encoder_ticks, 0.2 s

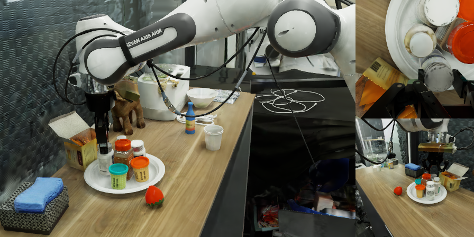R joints -9 32 1 -84 -2 115 -29, 697 -103 87, -1 -1 -100, -37 93 0, 39. Camera 286 742 569, 22 -89 -40, -97 -24 0
1945,2406,2061,1098,2030,3360,1719,39

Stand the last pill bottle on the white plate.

1947,2396,2058,1081,2027,3364,1729,0
